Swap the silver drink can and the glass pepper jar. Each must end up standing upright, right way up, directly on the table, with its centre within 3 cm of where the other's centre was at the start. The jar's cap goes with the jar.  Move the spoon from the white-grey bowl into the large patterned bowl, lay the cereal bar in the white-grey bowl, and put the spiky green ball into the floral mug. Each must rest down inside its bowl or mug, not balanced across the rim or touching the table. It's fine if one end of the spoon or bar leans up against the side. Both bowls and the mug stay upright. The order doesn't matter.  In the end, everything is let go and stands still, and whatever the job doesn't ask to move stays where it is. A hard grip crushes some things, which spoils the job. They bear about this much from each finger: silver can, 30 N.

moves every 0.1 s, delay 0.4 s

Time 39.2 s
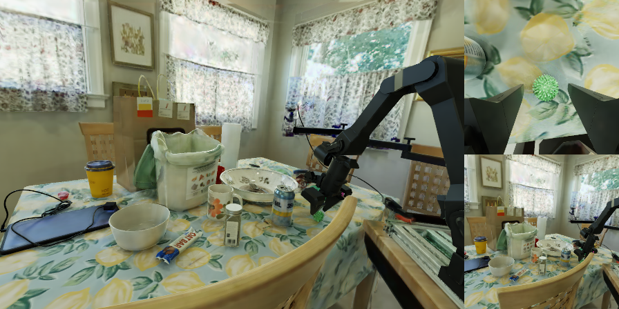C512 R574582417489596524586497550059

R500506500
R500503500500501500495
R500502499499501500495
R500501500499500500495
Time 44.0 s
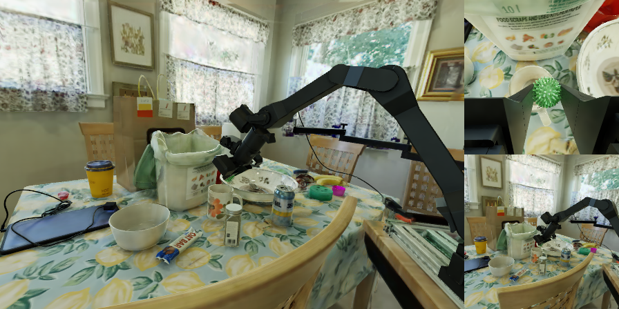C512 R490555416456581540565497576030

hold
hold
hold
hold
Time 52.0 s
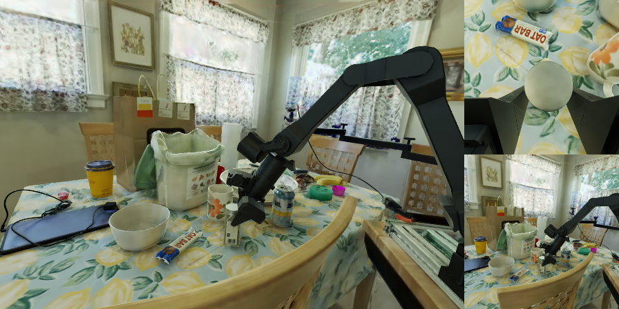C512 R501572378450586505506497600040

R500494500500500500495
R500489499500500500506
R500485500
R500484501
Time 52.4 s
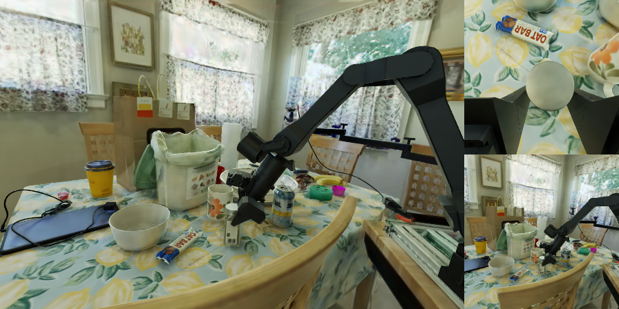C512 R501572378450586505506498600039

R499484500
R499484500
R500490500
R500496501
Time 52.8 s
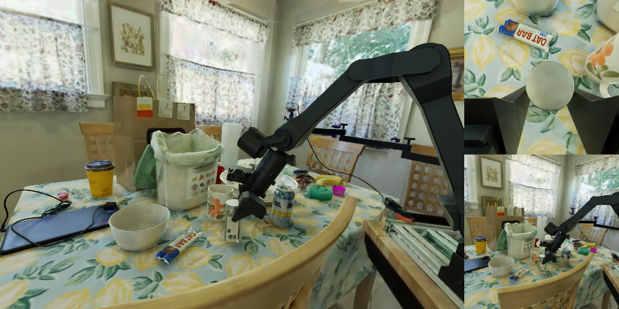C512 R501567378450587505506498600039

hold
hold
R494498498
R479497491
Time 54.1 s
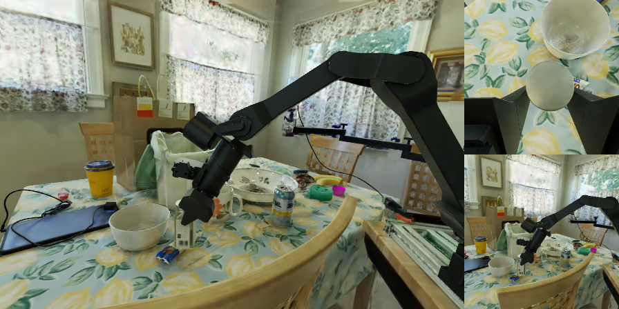C512 R468561352451587505505497600039

hold
hold
hold
hold
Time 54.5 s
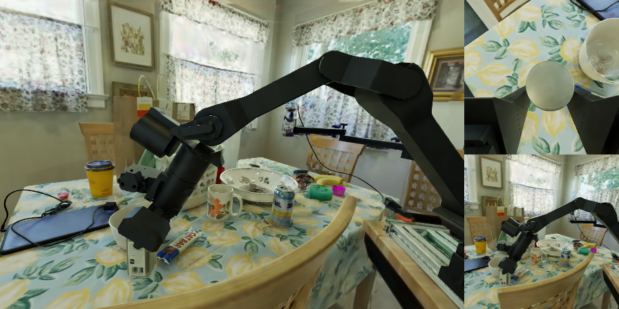C512 R458561337450586504505498600039

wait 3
R499504500
R499510501
R499513500501499500500
R499514500
R499513500
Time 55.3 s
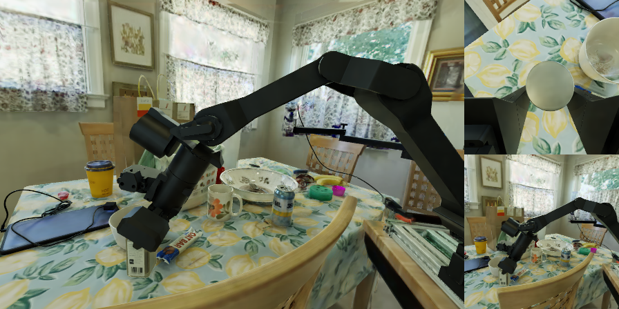C512 R458561337450586504506498600039

R500513500
R500513499
R500512500
R500510500
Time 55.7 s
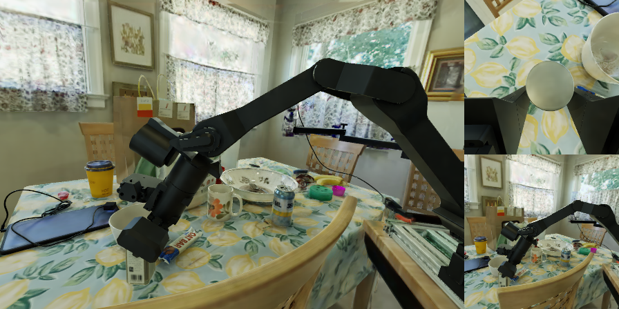C512 R458566337450586505505497600039

R500508500
R500505500500500500529
R500502500500500500529
R501501500500500500519
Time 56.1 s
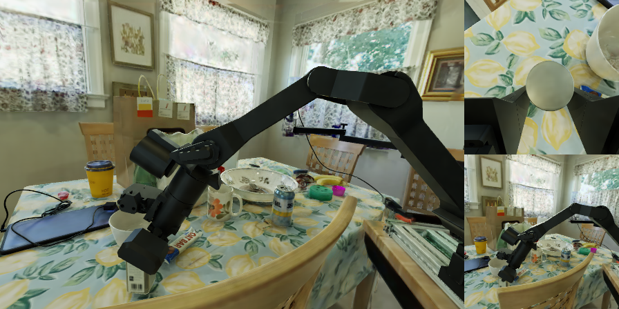C512 R458571337450586505505497600039

hold
hold
hold
hold
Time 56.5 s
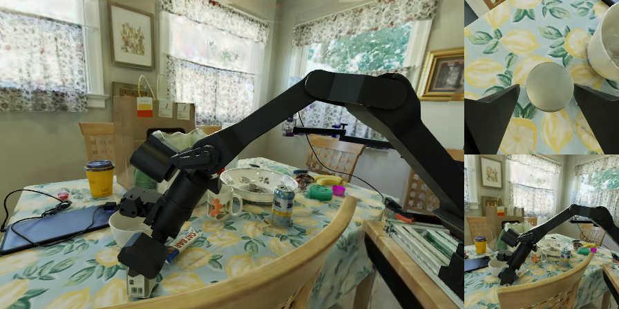C512 R457571337449586505505497600069

R503495500500500500515
R506491500500500500515
R507488499500500500510
R507488500
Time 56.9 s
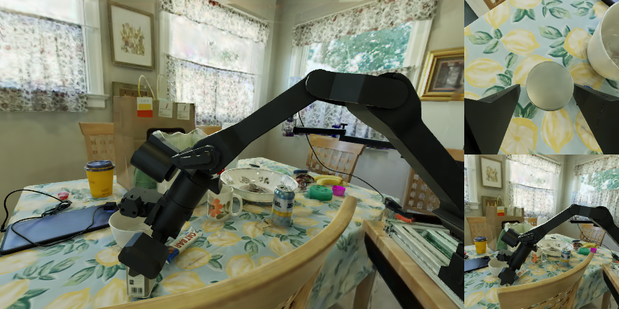C512 R458571337449586505505497600068

R508488500
R508488500
R508489500
R508489500
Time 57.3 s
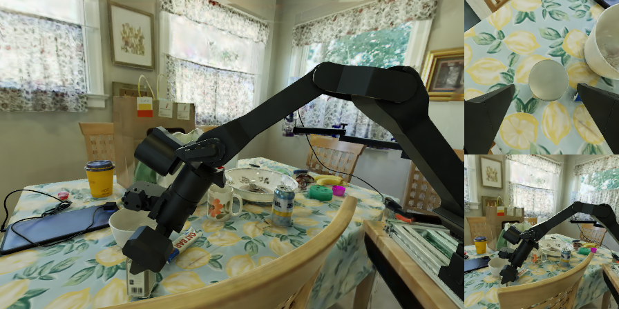C512 R460567337449586505505497600084

R509489499
R508488499
R508488499
R508489500
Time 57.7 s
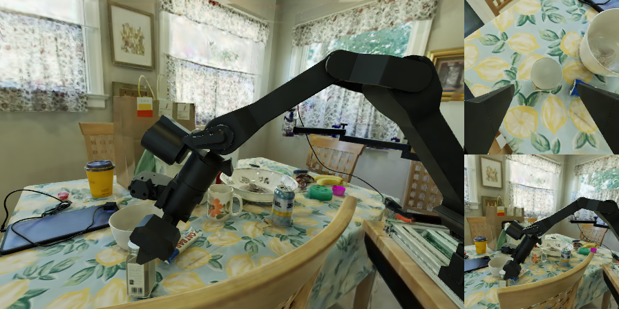C512 R463562337449586505505497600084

R508488499
R508488500
R505493499
R502498500
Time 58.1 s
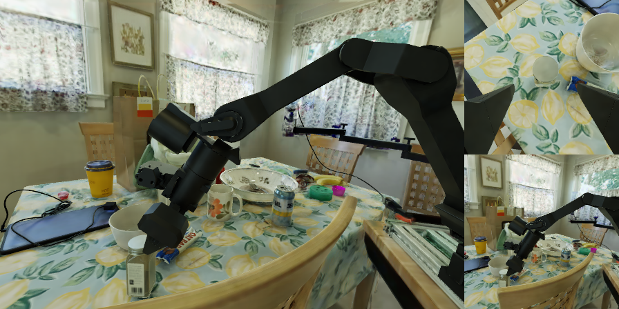C512 R466557337449586505505497600084

hold
hold
hold
hold
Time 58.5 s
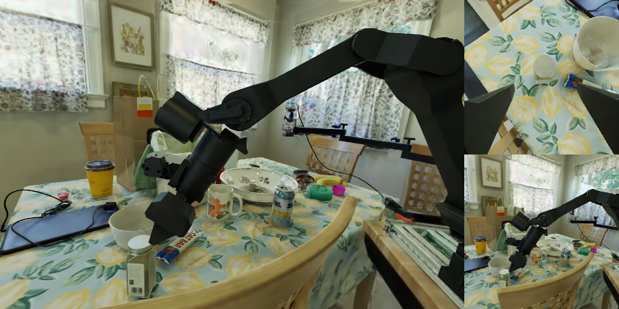C512 R467554337449586505505497600084

R500501502
R499504506502497498500
R499507513504494496500
R499511520505491494500
R500514526506489493500
R500515531507486492500
R502517534507485491500
R504518535506484491500
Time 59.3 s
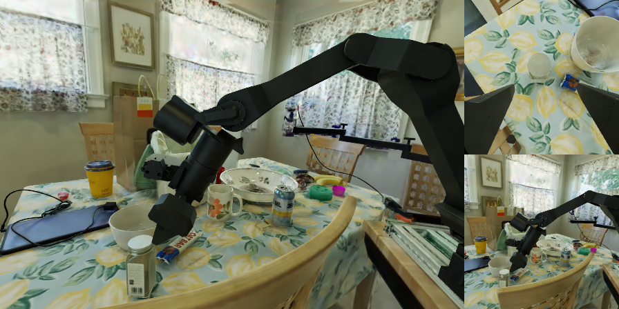C512 R467557342453588505497493600084

R507519536505483491500
R508520535504483492500
R510519534503483493500
R511518530502484493500
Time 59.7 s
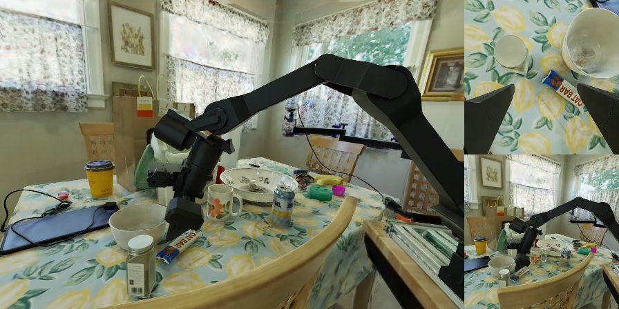C512 R468564354462593504476486596084

R511515526501486494500
R509512521501489496500
R507509515500491497500
R505506509500495498500
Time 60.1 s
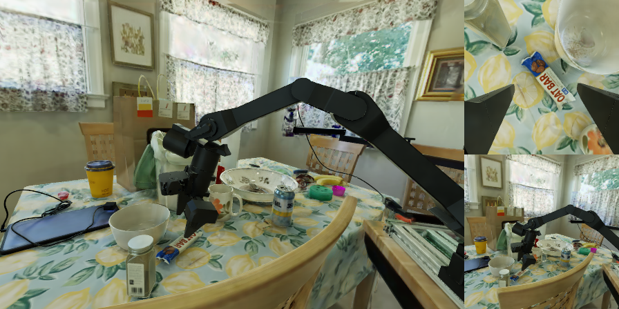C512 R472572367471596499452487587084

R502502503
hold
hold
hold
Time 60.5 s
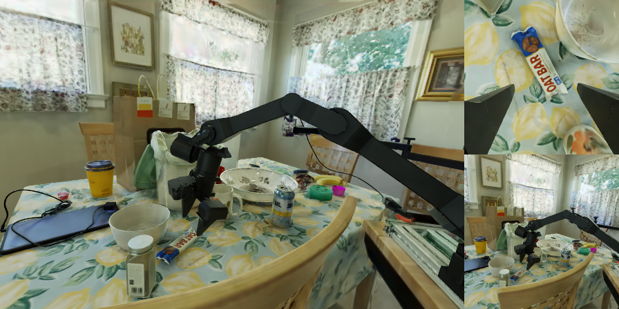C512 R476576373476597496441489580084

hold
R498506499
R496510499500499500500
R496513500
R496513500
R496512500
R496512500
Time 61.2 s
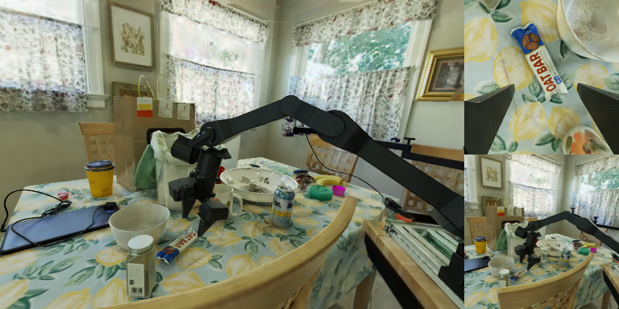C512 R475578373476597495441489580084

R496513500
R497513499
R498508500
R503504497500495499500
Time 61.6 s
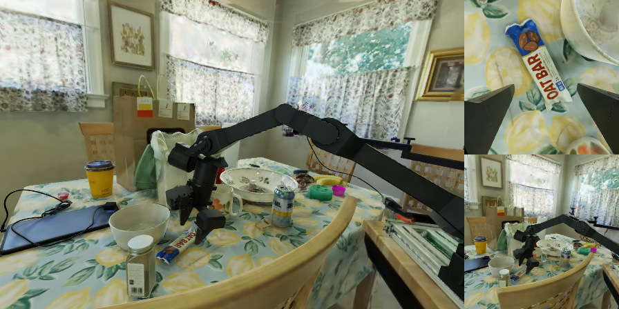C512 R474583373477597495440489580084

R507502495499491498500
R507501494498491498500
R506501495498492498500
R506501495498492498500
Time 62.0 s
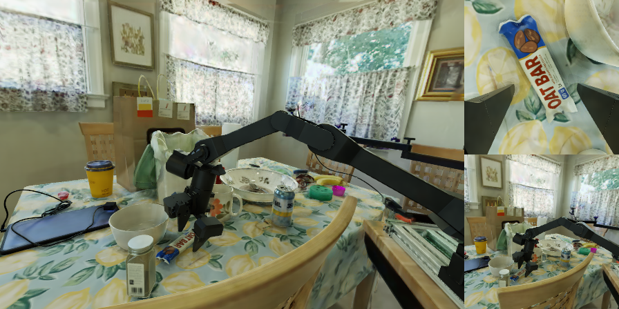C512 R474587372477597495439490579084

R506501495498492498500
R505501496499494499500
R502500498500497500495
R501501500500499500495
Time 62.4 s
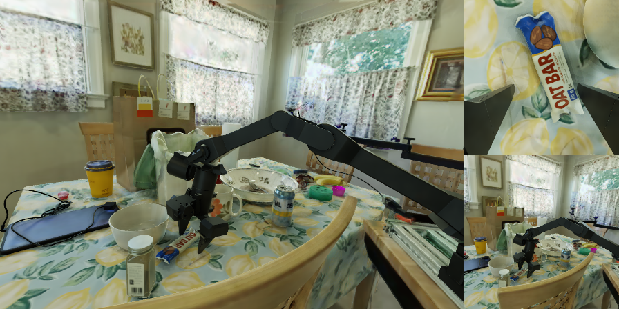C512 R477587370481598490429493571084

R500500500500500500494
R500499501500500500494
R500499500500500500494
R500500500500500500494
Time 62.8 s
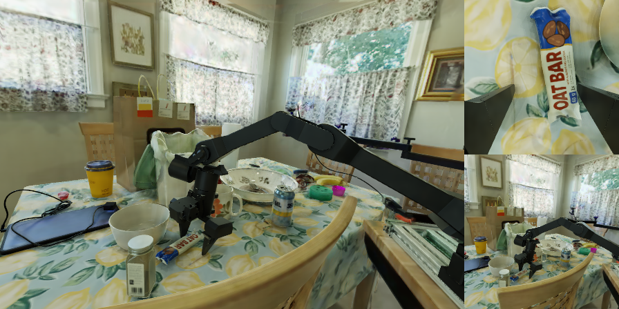C512 R478588369482598488426495567075

R501500500500500500494
R500500500500500500494
R500500500500500500494
R499499501500500500494
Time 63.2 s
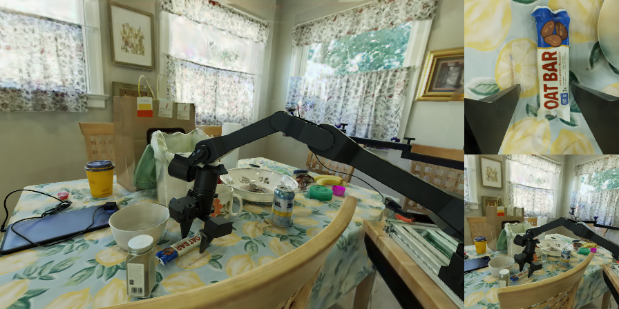C512 R478587369482598487426495567070

R500500500500500500494
R500500500500500500494
R501500500500500500494
R500500500500500500494
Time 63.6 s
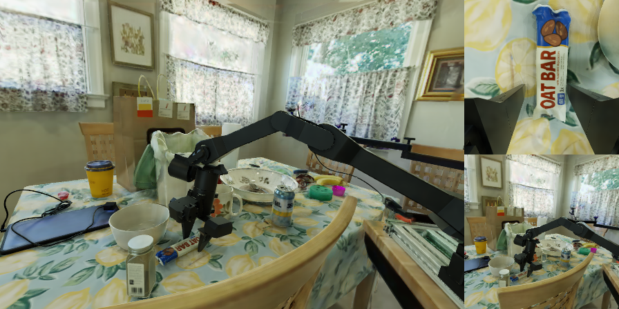C512 R478587369482598488426495567050

R500500500500500500494
R499500500500500500494
R500500500500500500494
R500500501500500500495
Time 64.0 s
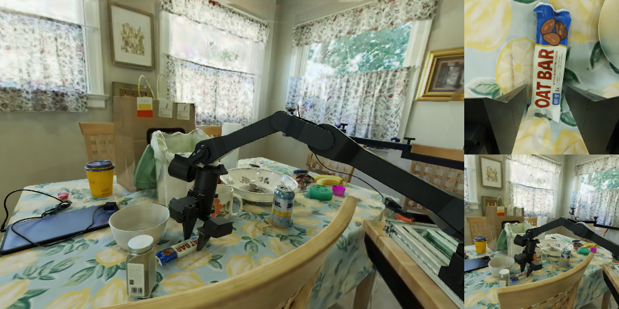C512 R478587369482598488426495567042

R501501500500500500494
R500500500500500500495
R500500499500500500495
R500494499500500500507
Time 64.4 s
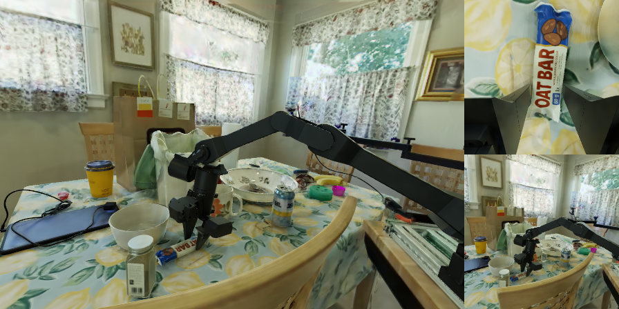C512 R478587369482598487426495567039

R500489498
R499485498
R499484498
R500490499
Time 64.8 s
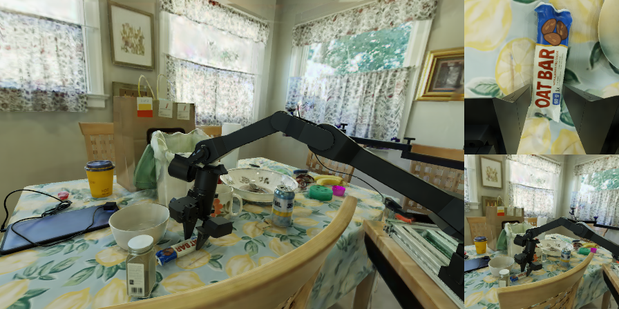C512 R478587369482598487426495567039

R500496500
hold
hold
R496491503503497503500
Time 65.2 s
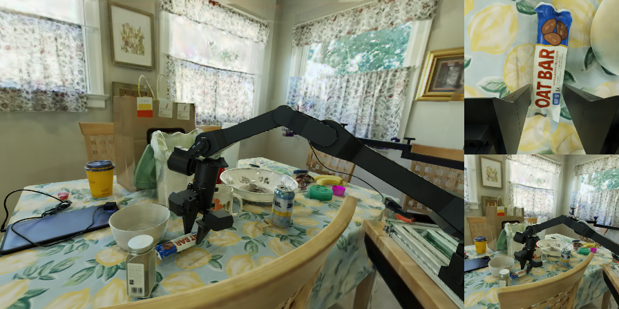C512 R478582368482598487425495566039

R489471508511489509500
R483446514522481515500
R481426515530476520500
R487421513533477519500
R493429509530481515500
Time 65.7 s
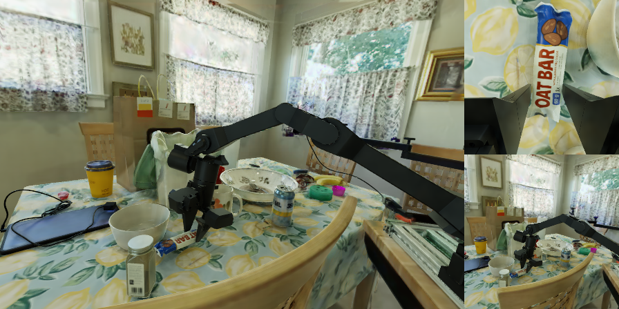C512 R477578369478597491422488562039

R498452505520489510500
R500480501509495504500
R501497500
hold
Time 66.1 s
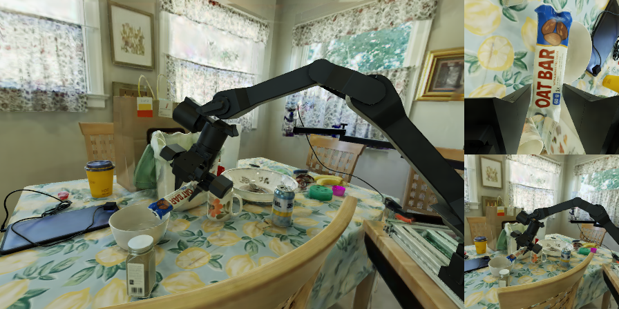C512 R471550374452586519417449521039

hold
hold
hold
R494503503502498500500
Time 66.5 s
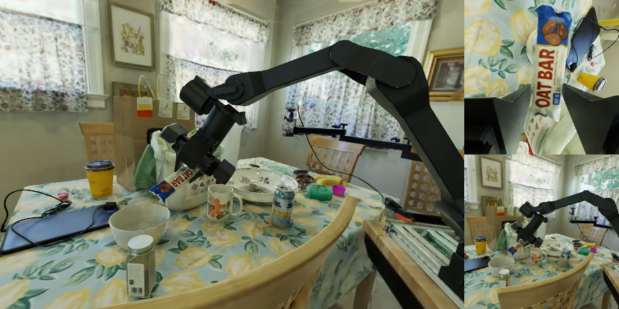C512 R471545375448583523418445514039

R478508509509492500500
R459517514518485499500
R449526516524481498500
R449530515525481498500
R458527511521484498500
R474517506514490499500
R490507502506496500500
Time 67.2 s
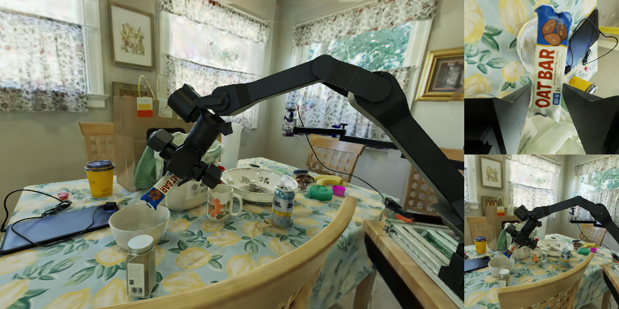C512 R458552380444578529417445487039

R497501501
hold
hold
hold
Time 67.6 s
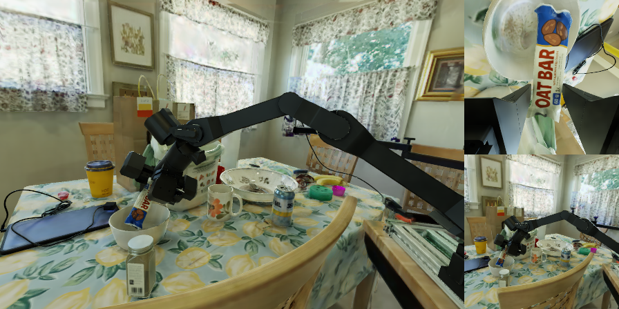C512 R447562383440572535421452463039

hold
R500505500
R499510501
R498513501
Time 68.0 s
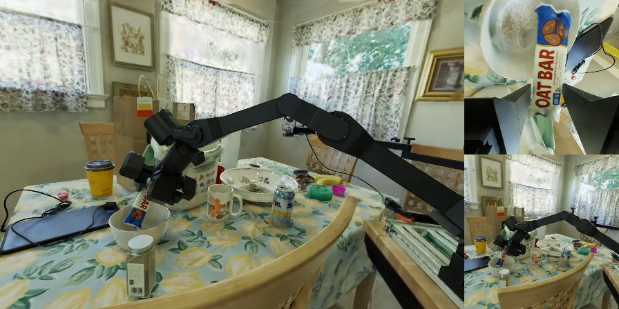C512 R446561383440572535421452463039

R498513501
R498512500
R499513501
R498512500
R499512500
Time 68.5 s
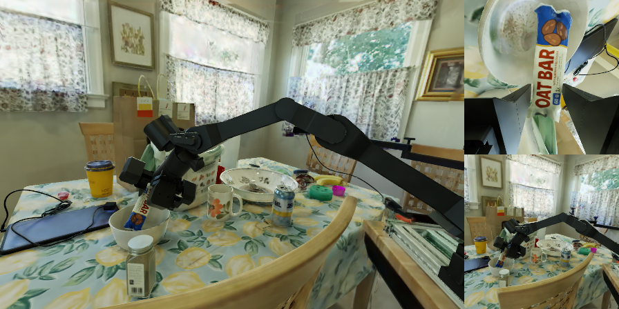C512 R446566384440572535421452463039

R499507501
R499504500
R499505500
R499504500500500500515
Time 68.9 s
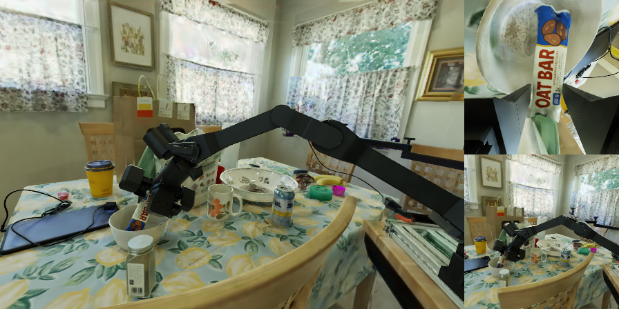C512 R446571384440572535421452463039

R499501500500500500515
R500500500500500500509
hold
hold
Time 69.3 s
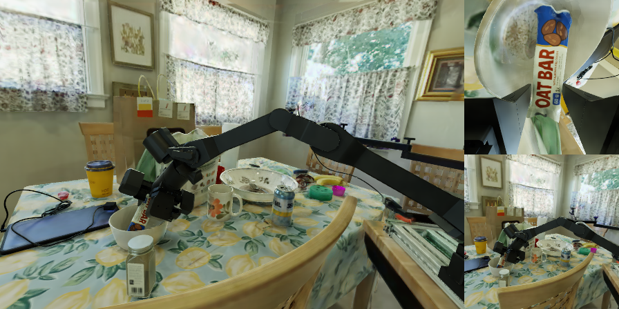C512 R445573384440572535421452463045

hold
hold
R503496497
R507492495
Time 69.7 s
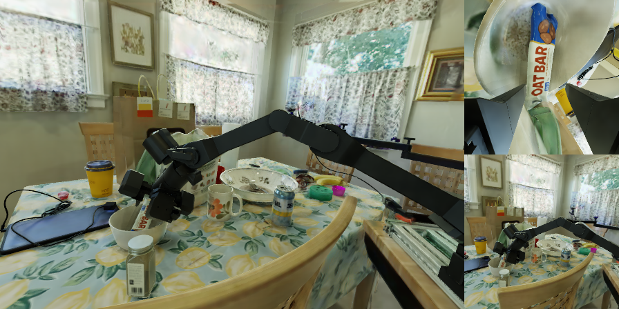C512 R445573384440572535421452463053

R508489494
R508490494
R509490495
R509491494
R505495497
